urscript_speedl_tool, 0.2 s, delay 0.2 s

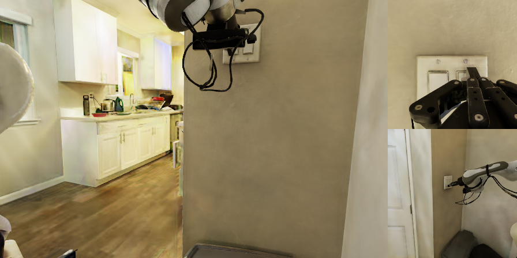R 116 -167 720, 33 38 87, -93 -1 36, 0. Camera 322, 0 12 99, 100 0 0

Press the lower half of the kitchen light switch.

speedl(in_tool([-0.006, 0.002, 0.013, 0.00, 0.00, 0.00]), a=5)
rq_move(255)
